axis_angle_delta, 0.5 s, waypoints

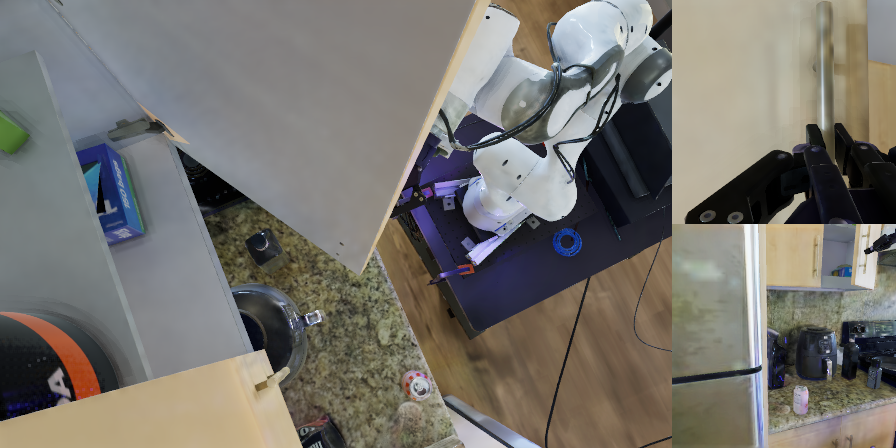R 441 -6 669, 81 47 -34, -50 86 -1, 13. Camera 540 116 1469, -8 -17 -98, -90 44 0

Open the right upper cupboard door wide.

position: -6.0 -5.5 0.1; rotation: 0.18 -0.03 0.98 6.8; gripper: 0.0
